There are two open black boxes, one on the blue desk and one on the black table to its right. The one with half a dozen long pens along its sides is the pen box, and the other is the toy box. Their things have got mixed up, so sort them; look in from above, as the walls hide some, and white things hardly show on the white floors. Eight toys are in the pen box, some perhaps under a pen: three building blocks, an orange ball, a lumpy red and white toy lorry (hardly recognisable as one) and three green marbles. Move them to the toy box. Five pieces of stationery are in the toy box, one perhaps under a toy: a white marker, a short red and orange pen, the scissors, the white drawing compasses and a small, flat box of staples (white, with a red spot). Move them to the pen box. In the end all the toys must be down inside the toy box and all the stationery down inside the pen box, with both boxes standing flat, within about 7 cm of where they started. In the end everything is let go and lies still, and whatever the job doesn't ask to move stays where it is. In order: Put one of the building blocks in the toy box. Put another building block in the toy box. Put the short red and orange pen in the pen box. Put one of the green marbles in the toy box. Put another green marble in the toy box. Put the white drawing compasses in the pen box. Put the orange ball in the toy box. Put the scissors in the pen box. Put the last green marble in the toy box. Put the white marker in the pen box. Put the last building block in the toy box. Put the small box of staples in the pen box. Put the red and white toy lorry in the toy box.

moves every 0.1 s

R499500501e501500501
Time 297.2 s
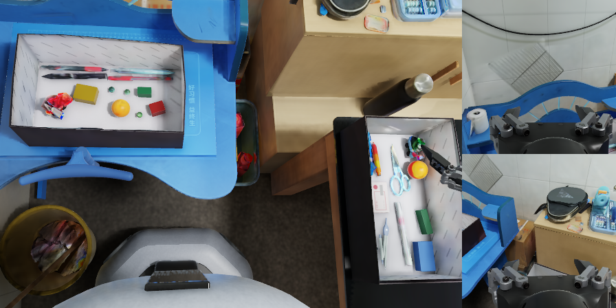C575 R612648291466558574591501541090e615619150 L419645312522527594597501477090e412656157

R497500504500498500500e506498505
R493500510500495499500e513496511
R490500515499493499500e519494517
R487500518499491499500e523493523
R483500522499490498500e526491528
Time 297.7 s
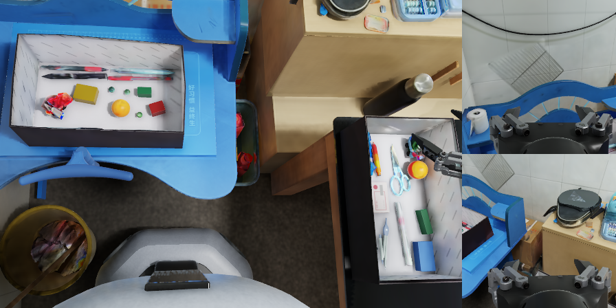C575 R606647297459559569586500551090e622616158 L419645312522527594597501477090e412656157

R480500525499488498500e529488534
R475500528499486497500e531486541
R472501530498485497500e530484548
R467502530497484496500e529481554
R464503531497483496500e526479559
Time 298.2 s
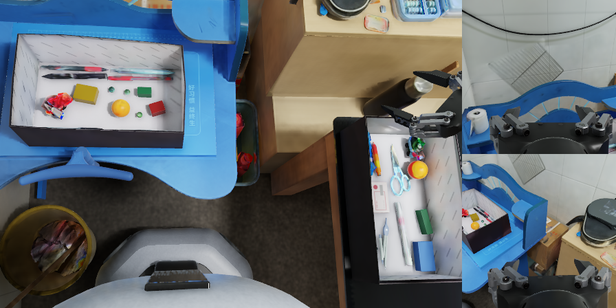C575 R591648312446564554569497572090e637607182 L419645312522527594597501477090e412656157

R459503530497482495500e522477564
R456505529497481494500e517474569
R453506528497480494500e510473572
R451509525496481493500e503472574
R448509523497481492500e495472575
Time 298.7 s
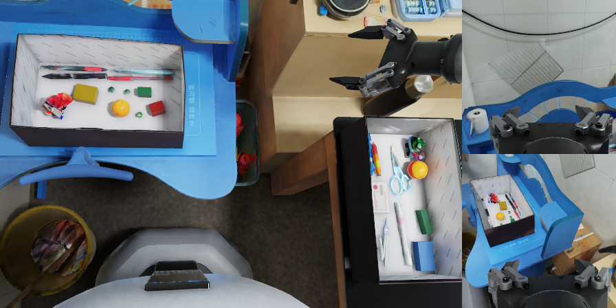C575 R566651325439573530539495592090e641594218 L419645312522527594597501477090e412656157

R447510519497480491500e487469575
R447511516497480490500e479469575
R446513514497480490500e471470573
R447514511497481490500e464471569
R448515508498482489500e458473563
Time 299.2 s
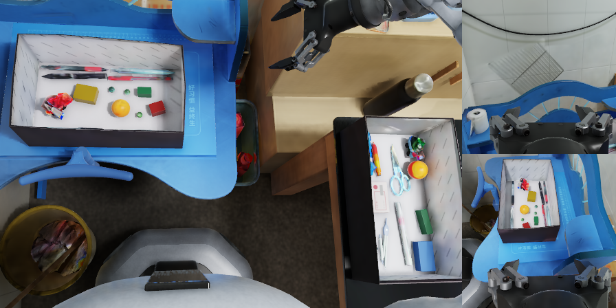C575 R537657332447584505503496600090e627579255 L419645312522527594597501477090e412656157

R449515504499482489500e453475558
R450515501499482489500e449477552
R454515499499483489500e446479546
R456515498500484489500e445482539
R460514496500485490500e446485532
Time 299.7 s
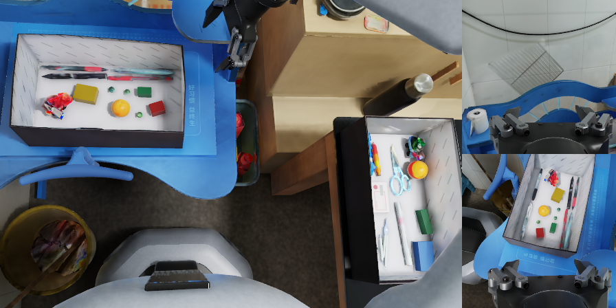C575 R511665330465593490472500596090e601568279 L419645312522527594597501477090e412656157

R463514495500486491500e447487526
R467513495501488491500e450489521
R471511494501489492500e454491516
R475510494501490493500e459493512
R480509495501492494500e465495508
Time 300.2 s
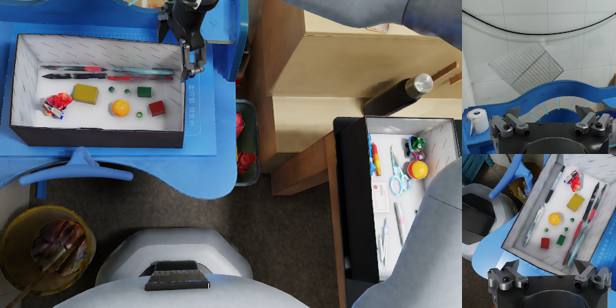C575 R496671326481597485453504588090e577563288 L419645312522527594597501477090e412656157

R484507496501493496500e472496505
R488504497501495497500e480497503
R494502499501498498500e489498502
R498501500e495499501
hold
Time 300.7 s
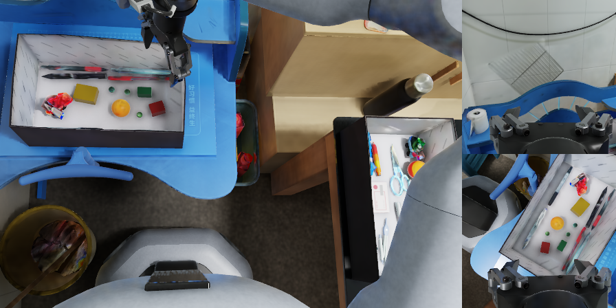C575 R491673324486598485448505585090e569562289 L419645312522527594597501477090e412656157

hold
hold
hold
R500501500500500500460
R499503500500500500460
R499502500500500500466
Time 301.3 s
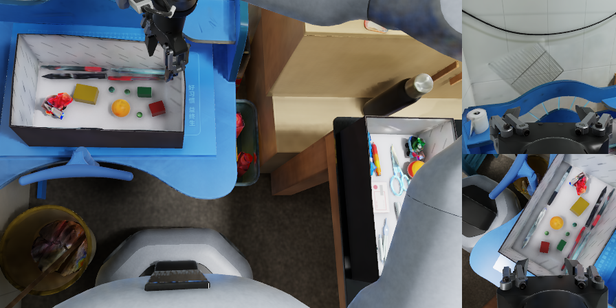C575 R491673325486598486447505585055e569562289 L419645312522527594597501477090e412656157

R500502500499500500485
R501501500499500500495
hold
hold
hold
R498513499500502500500e498508504
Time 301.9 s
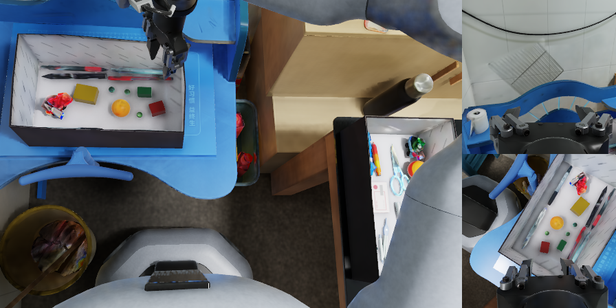C575 R491674325486598485448505585046e569565290 L419645312522527594597501477090e412656157

R493542499500505499500e494526511
R489574494500509498500e489547518
R488591488500510498500e487559518
R492584483500508497500e488557513
R497557486500505497500e491540507
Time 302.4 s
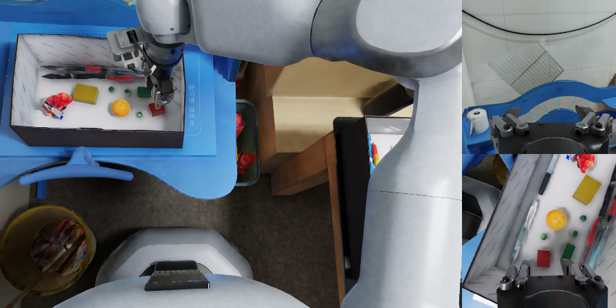C575 R487710321487599489461506592046e564585296 L419645312522527594597501477090e412656157

R498524493e496517503
R499504501
R500500503
hold
hold
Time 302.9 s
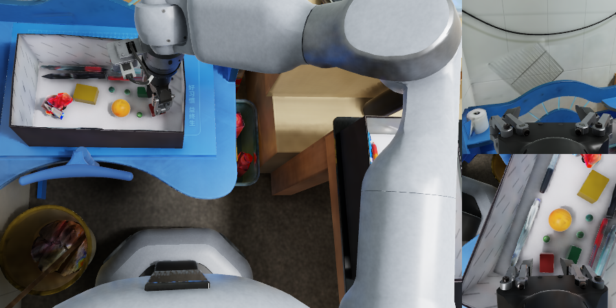C575 R487713320488599489462506592046e563589297 L419645312522527594597501477090e412656157

hold
hold
R500506500500502500500
R500512500500503500500
R500515498499504500500
R501514498499504500500
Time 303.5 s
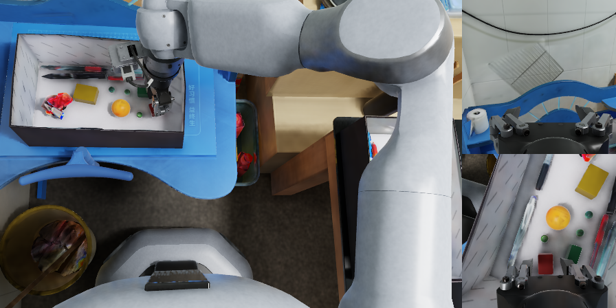C575 R487717320488599490466506594046e563591297 L419645312522527594597501477090e412656157

R501509498
R500505499
R500502500500500500460
R500502499500500500460
R500501498500500500466
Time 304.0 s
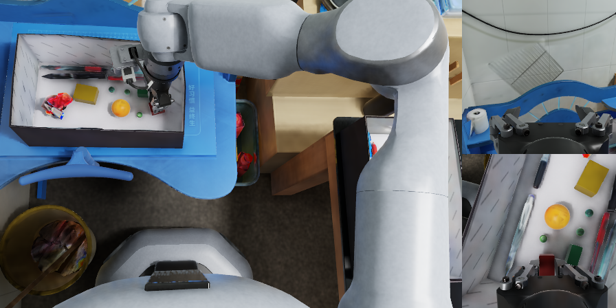C575 R487719321487599490467505594024e563593297 L419645312522527594597501477090e412656157

R500501498500500500477
R501501498500500500477
R501501498499500500477
R500494498
R501487498
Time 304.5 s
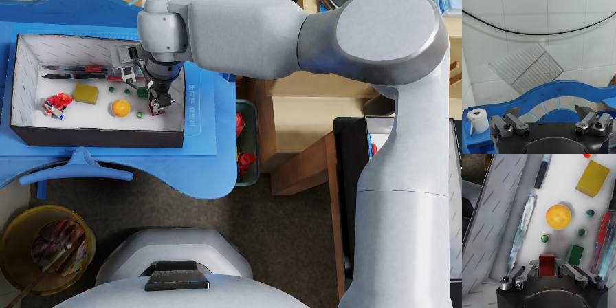C575 R487718320488599489467506594024e564592297 L419645312522527594597501477090e412656157

R501469499
R501456500
R502445501
R506442499
R511442498
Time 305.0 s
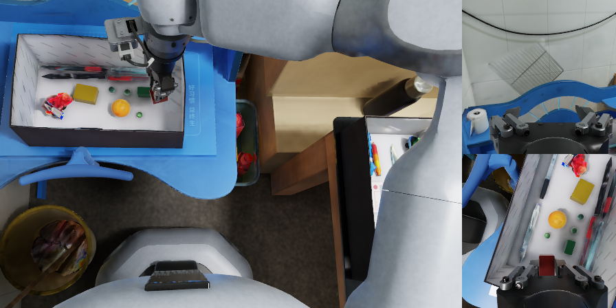C575 R489695320488599489467506594024e569577294 L419645312522527594597501477090e412656157

R514443496
R518455496e515460483
R520466496e513464483
R515484497
R505495498
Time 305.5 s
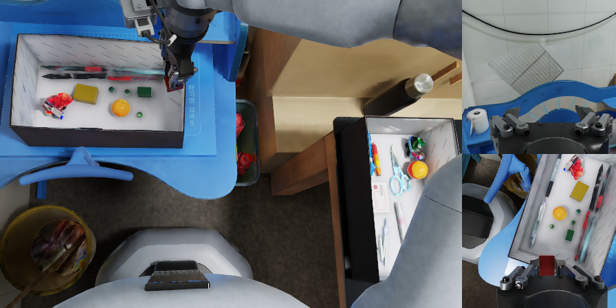C575 R496678319487599490467506594024e576562288 L419645312522527594597501477090e412656157

R500500497
hold
hold
hold
hold
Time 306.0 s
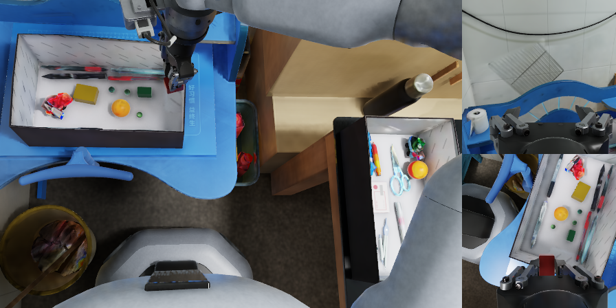C575 R496678318487599489467506594024e576562288 L419645312522527594597501477090e412656157

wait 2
R504500501e500498499
R514501503501500498490e501493496
R528502507502501495490e503487493
R542502509502502494490e505482489
R556502511502503493490e506476485
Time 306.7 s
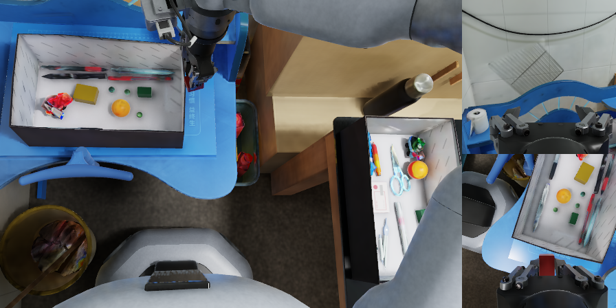C575 R509678321494599491468507595024e577556284 L419645312522527594597501477090e412656157

R568499512502504492490e507472481
R578495510502505492490e508469477
R586491507502507492490e509468473
R591487502502509492490e510467470
R592482497502511493490e510468467
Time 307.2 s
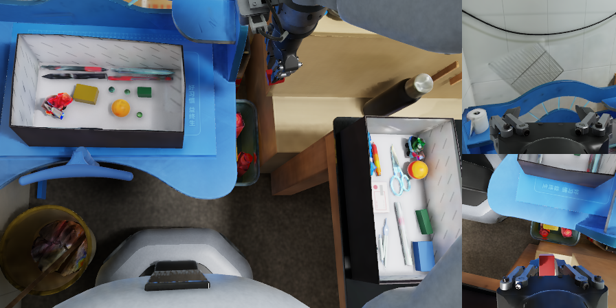C575 R550674324506600494480507598024e581540271 L419645312522527594597501477090e412656157

R592479490502512495490e510469464
R589477484502513497490e510471462
R583476477502514498490e510474461
R575477473502515499490e509477461
R566479469503515501490e509481462
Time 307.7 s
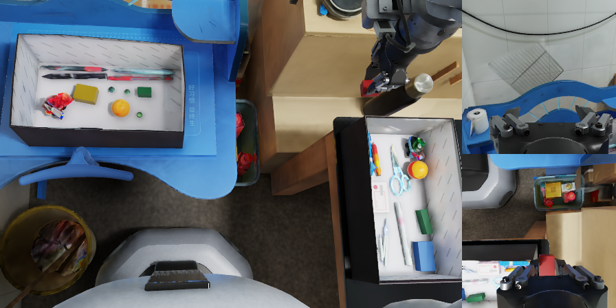C575 R592663315508600495504504600024e586527253 L419645312522527594597501477090e412656157

R556482468503513503490e508484464
R546485468503512504490e507487467
R536488472503511503490e506490472
R527492476503509503490e506493477
R518495482502507503490e505496483
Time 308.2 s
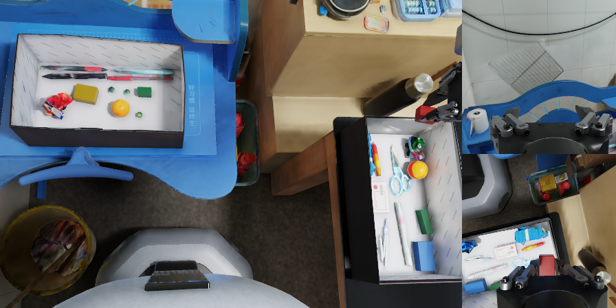C575 R611656301502600499522500598024e589521238 L419645312522527594597501477090e412656157

R511497489501505502490e503498490
R504499496e501499496
hold
hold
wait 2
R522515500e513509508
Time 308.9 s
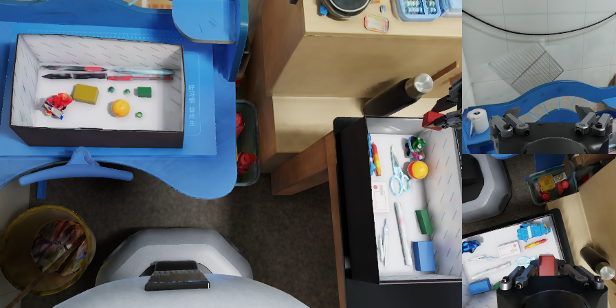C575 R614657299500600500524500597024e590522237 L419645312522527594597501477090e412656157

R565544492e535527522
R579553482e539533525
R546530484e521519514
R513505497
R502498503
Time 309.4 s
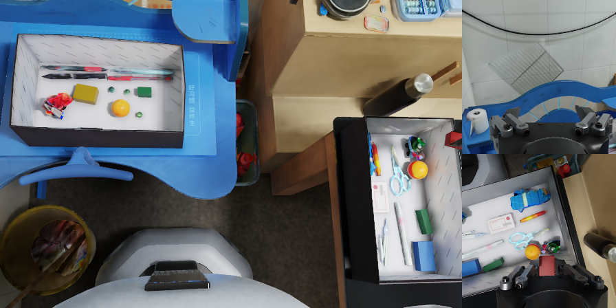C575 R635671295500600500525500597024e601530244 L419645312522527594597501477090e412656157

R502499502
R502499502
R502499502
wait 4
R500507493499499500490e502501499
R497523476498497500490e509505497
R488545453497496501490e518510493
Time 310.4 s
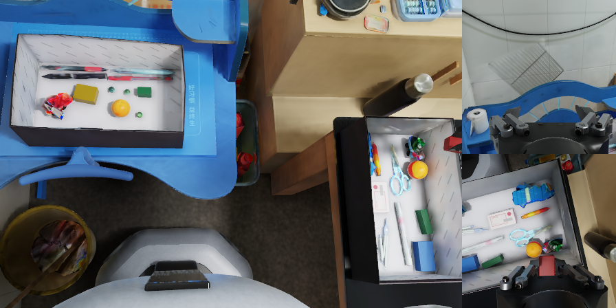C575 R636677290502600500521500598024e603532243 L419645312522527594597501477090e412656157

R475558434496494503490e524514490
R457560428498491506490e527517488
R442554432500489509490e526518488
R432543441501490511490e524518489
R437528456502492510490e519515490
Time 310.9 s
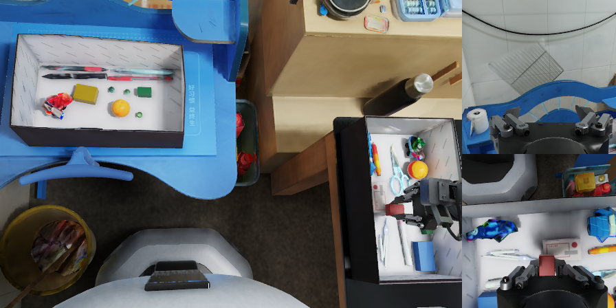C575 R614702260491600500503500600024e615539238 L419645312522527594597501477090e412656157

R456515473501495507490e512510493
R480505488500498504490e505504497
R494501497
hold
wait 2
R499502499
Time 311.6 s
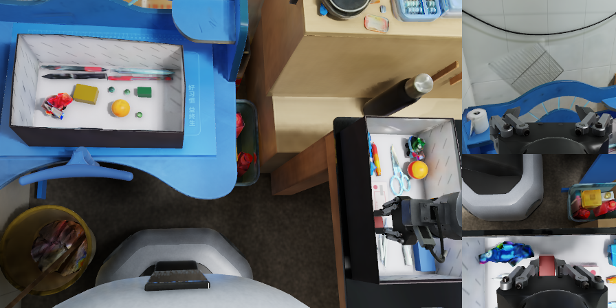C575 R606705255486599500499500600024e618542237 L419645312522527594597501477090e412656157

R499504499
R499505499
R500505500
R501505501
R501505501
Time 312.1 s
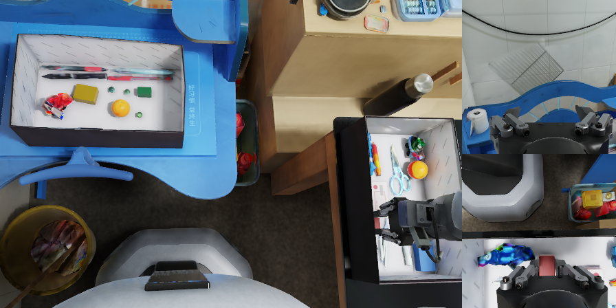C575 R605707255486599500500500600024e619544237 L419645312522527594597501477090e412656157

R501504500
R501504500
R501504500
R501504500
R500500500
